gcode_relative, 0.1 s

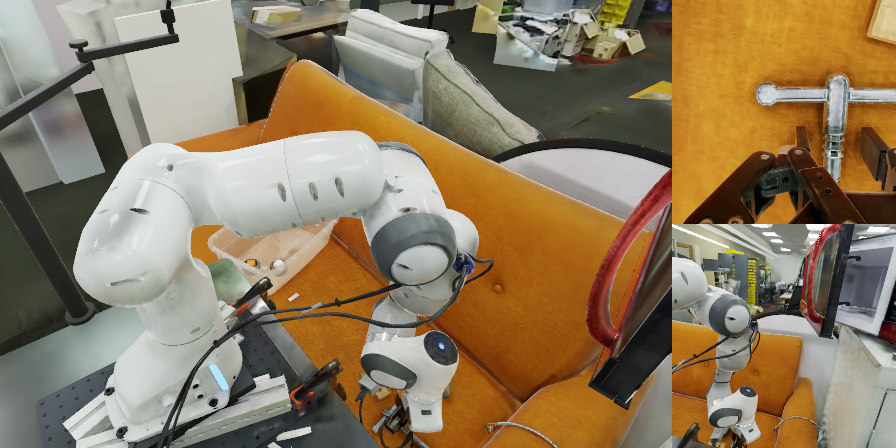R 352 -178 16, -6 12 -99, 98 18 -4, 42. Camera -60 -482 1030, 46 63 -63, 81 -59 0

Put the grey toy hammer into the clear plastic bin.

G91 G1 X0.3 Y-0.8 Z-0.9 A-0.2 B0.0 C-0.1 S38.5
